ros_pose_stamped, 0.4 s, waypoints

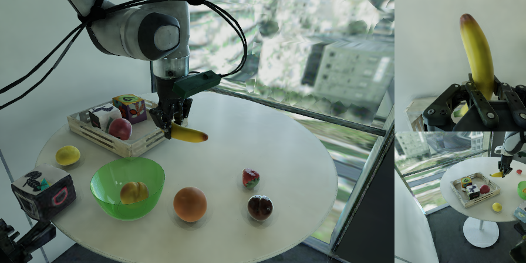R 620 -23 86, 3 -1 -100, -99 12 -3, 35. Camera 153 -404 430, 73 47 -49, 56 -83 4
pose: {position: {x: 0.6203, y: -0.0232, z: 0.0857}, orientation: {x: -0.664, y: 0.748, z: -0.012, w: 0.007}}
gripper: {position: 0.0347}

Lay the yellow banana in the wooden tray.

pose: {position: {x: 0.6536, y: 0.0338, z: 0.0919}, orientation: {x: -0.837, y: 0.548, z: 0.001, w: 0.001}}
gripper: {position: 0.0003}
